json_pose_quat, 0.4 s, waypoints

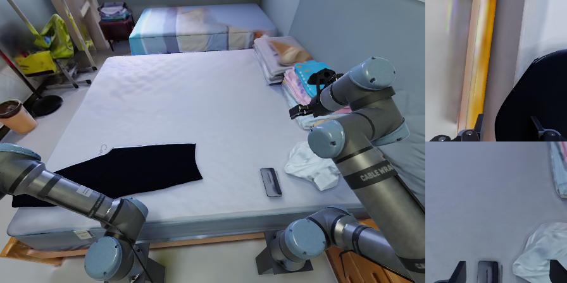R 375 -405 427, 50 1 -86, 1 -100 -1, 87. L 379 980 16, 3 -26 -96, 11 -96 27, 50. Camera -130 -20 914, 64 -4 -76, -8 -100 -2
{"right": {"position": [0.375, -0.405, 0.427], "rotation": [0.003, -0.965, -0.002, -0.262], "gripper": 0.087}, "left": {"position": [0.379, 0.980, 0.016], "rotation": [0.134, 0.989, 0.058, 0.009], "gripper": 0.050}}

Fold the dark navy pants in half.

{"left": {"position": [0.379, 0.980, 0.017], "rotation": [0.130, 0.990, 0.058, 0.010], "gripper": 0.010}}
